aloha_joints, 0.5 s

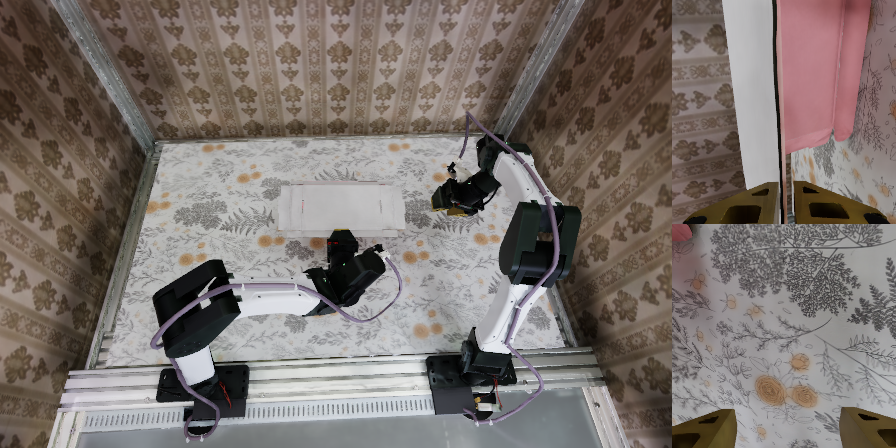R joints -8 111 91 -68 -26 -7, 380 -289 120, 9 42 -90, -1 -91 -42, 43. L joints -67 101 57 7 -61 57, 296 -17 157, 95 -1 -31, -31 1 -95, 2. Camera -146 25 935, 52 -3 -86, -5 -100 1
[-1.170, 1.770, 0.987, 0.126, -1.061, 0.987, 0.02, -0.146, 1.929, 1.585, -1.185, -0.446, -0.116, 0.46]

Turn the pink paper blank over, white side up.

[-1.174, 1.774, 1.133, -0.543, -0.759, 0.570, 0.00, -0.146, 1.929, 1.585, -1.185, -0.446, -0.116, 0.47]
